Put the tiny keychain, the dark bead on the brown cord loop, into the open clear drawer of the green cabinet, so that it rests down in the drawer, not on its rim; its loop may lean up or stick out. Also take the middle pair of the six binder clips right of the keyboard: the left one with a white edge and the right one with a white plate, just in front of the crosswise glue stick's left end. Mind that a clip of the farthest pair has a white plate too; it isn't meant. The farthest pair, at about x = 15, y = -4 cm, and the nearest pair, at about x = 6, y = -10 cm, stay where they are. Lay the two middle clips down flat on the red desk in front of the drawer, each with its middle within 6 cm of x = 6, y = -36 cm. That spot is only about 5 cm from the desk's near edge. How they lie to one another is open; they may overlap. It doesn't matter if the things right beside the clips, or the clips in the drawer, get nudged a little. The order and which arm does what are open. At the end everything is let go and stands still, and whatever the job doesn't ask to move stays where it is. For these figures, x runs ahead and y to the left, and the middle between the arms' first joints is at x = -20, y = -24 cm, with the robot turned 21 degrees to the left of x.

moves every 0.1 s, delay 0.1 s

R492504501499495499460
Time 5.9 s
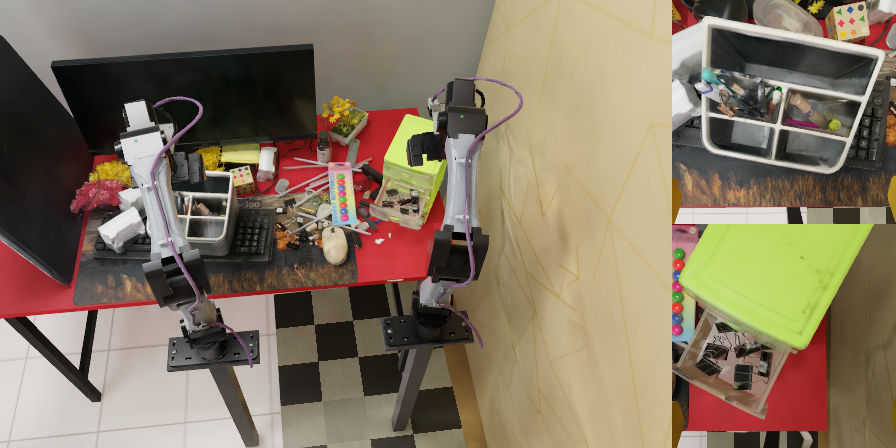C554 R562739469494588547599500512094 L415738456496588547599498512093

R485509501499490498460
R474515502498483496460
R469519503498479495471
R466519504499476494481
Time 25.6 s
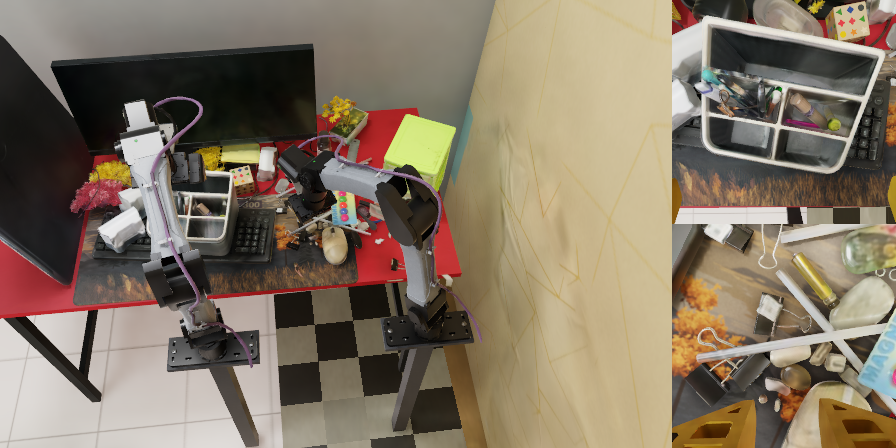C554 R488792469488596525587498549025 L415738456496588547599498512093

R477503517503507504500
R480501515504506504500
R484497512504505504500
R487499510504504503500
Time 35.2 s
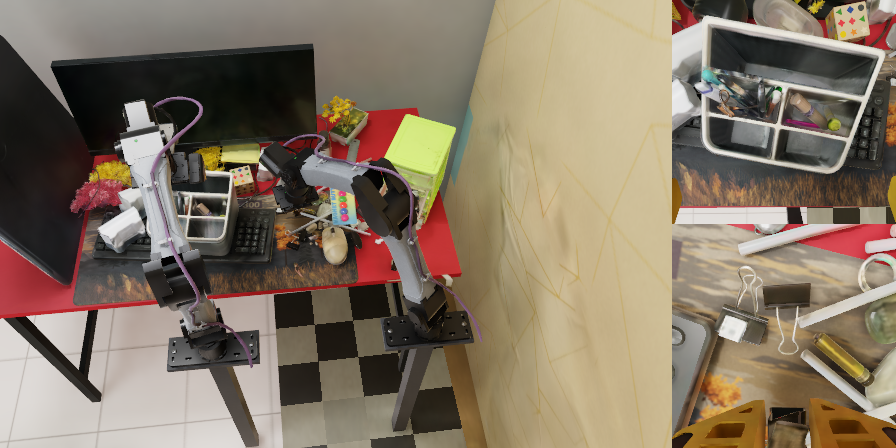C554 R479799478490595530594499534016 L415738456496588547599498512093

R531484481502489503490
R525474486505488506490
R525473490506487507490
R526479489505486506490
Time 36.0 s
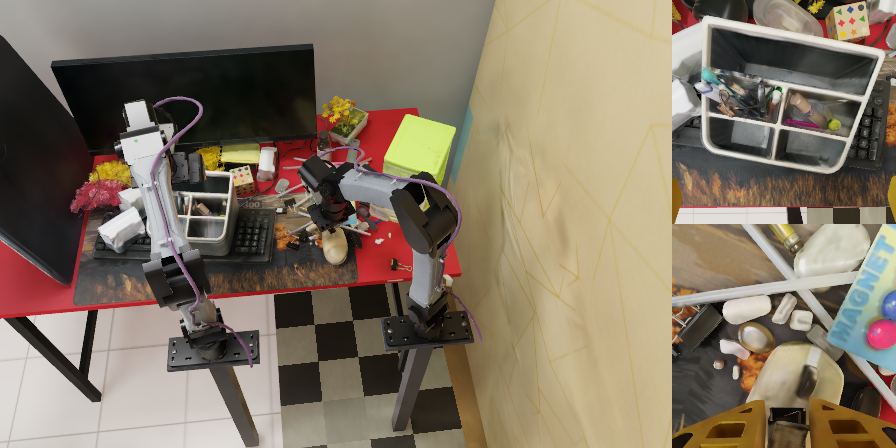C554 R500796464487596525586498550016 L415738456496588547599498512093

R532490482503486504490
R522489489504488504490
R521491487504487504490
R524495483502486503490
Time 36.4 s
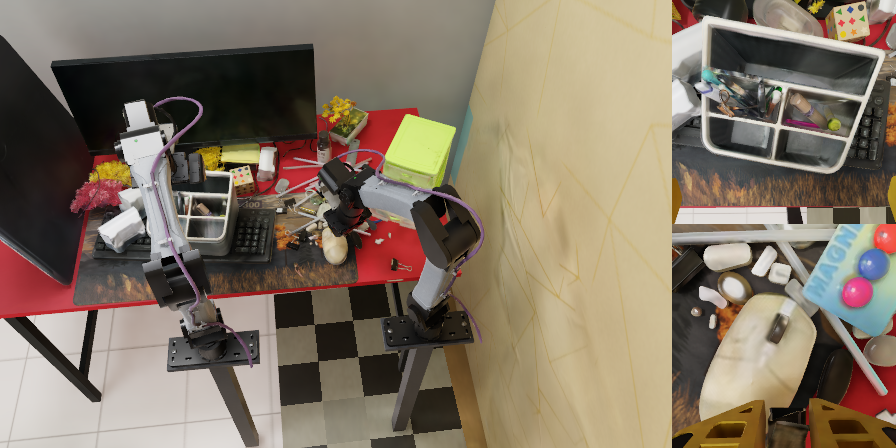C554 R509794459483595525582499558016 L415738456496588547599498512093

R534498477501485502490
R523496484502488503490
R523501482501487502490
R526508479500485502490
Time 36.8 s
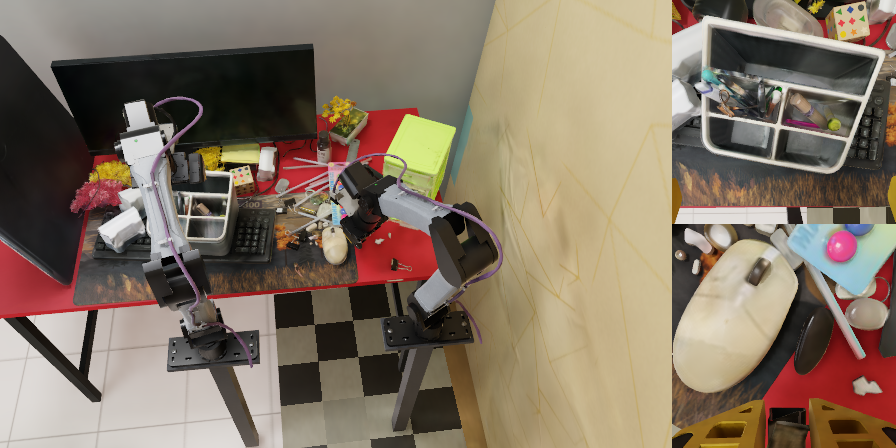C554 R518793454480595524576500565016 L415738456496588547599498512093

R532511476500485501490
R527515478501486502490
R519520481501487502490
R510518487501489502490
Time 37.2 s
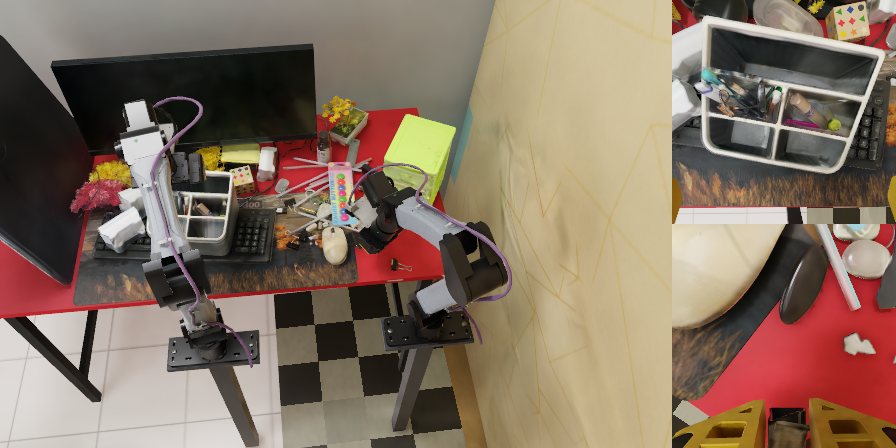C554 R528798448478595521570500571016 L415738456496588547599498512093

R503517496503492503490
R497513504505494505490
R496515506506496505490
R496511506505497505490
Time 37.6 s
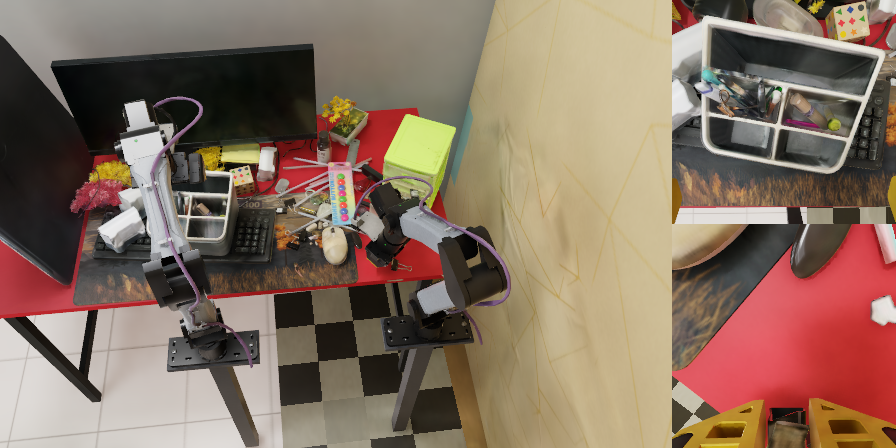C554 R532805444478596517566502575016 L415738456496588547599498512093

R495510507505497504490
R495509508505497504490
R495509507504497504490
R495509505504498504490
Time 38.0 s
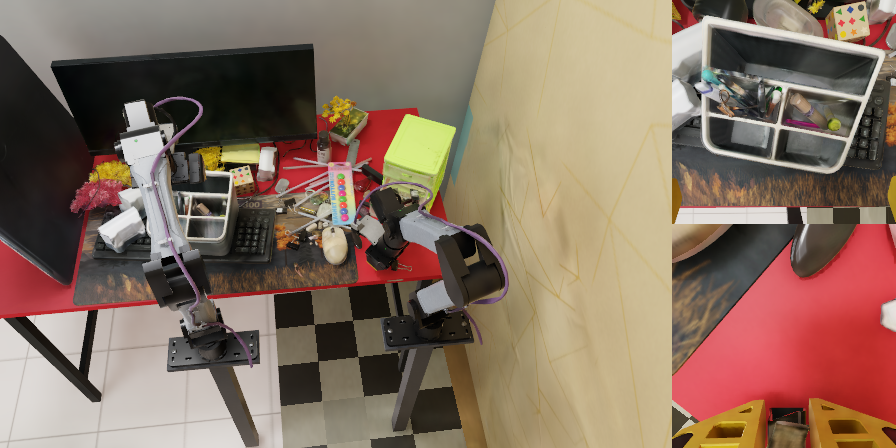C554 R532808444478596518566501575016 L415738456496588547599498512093

R495507506504498504490
R496504505504498504490
R496502505503498503490
R496500505503498503490
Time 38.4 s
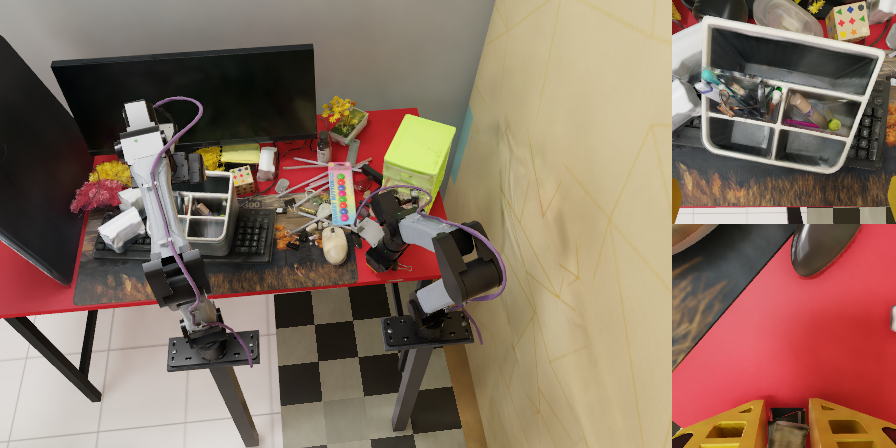C554 R531810444477596518565501576016 L415738456496588547599498512093

R496500504503498503490
R496500504503498503490
R496500504503498503490
R497502503502498503490
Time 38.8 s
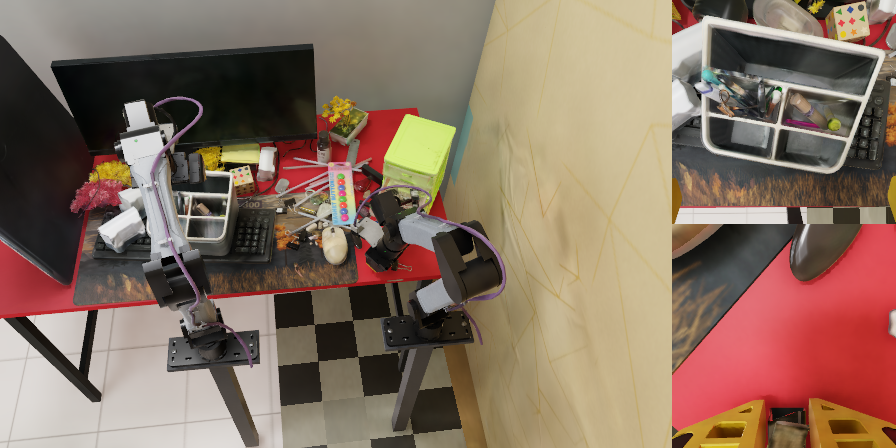C554 R531811445477595519565501576016 L415738456496588547599498512093

R498505502502499502490
R499504501501499501514
R499503500500499501510
R499500501500499501508
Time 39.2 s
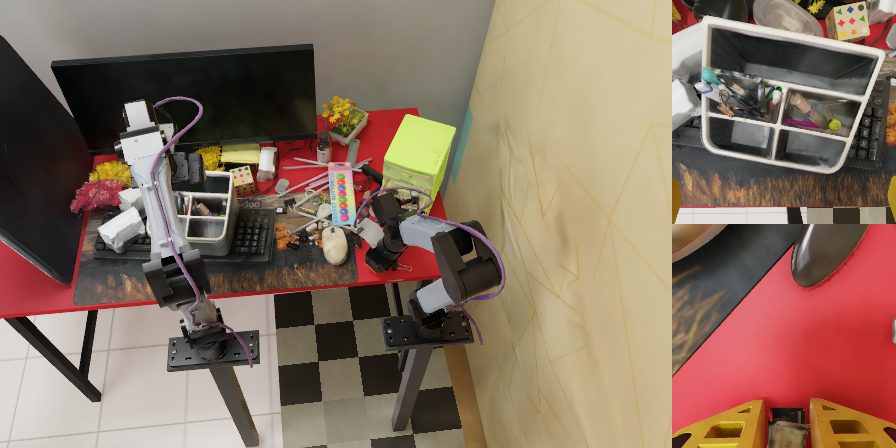C554 R531812445475595520564501576022 L415738456496588547599498512093

hold
hold
hold
hold
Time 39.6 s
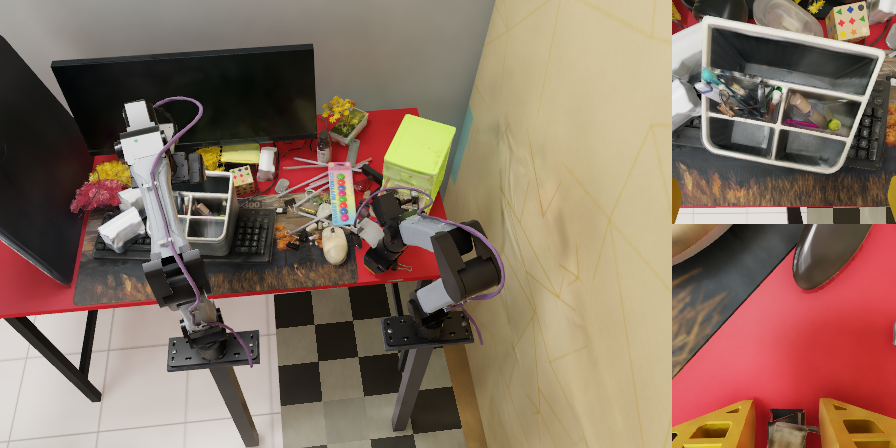C554 R531812445474595520564501577026 L415738456496588547599498512093

hold
R501491500
R501483499
R499464497
R497446497
R484450495498503498500
